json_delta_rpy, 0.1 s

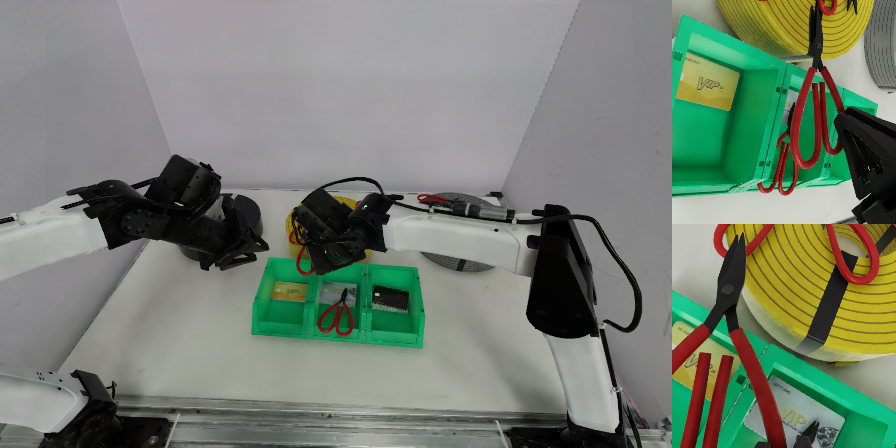R 313 28 156, 58 20 -79, 40 -91 6, 9. L 257 163 224, 40 -54 -74, 17 -75 64, 31. Camera -170 7 662, 76 1 -65, 2 -100 1

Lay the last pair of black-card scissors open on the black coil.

{"right": {"position": {"x": 1.7, "y": 2.3, "z": -0.2}, "rotation": {"roll": -0.5, "pitch": 0.0, "yaw": 0.4}, "grip": 0.00}, "left": {"position": {"x": 0.0, "y": 0.0, "z": -0.6}, "rotation": {"roll": 0.2, "pitch": 0.0, "yaw": 0.0}}}
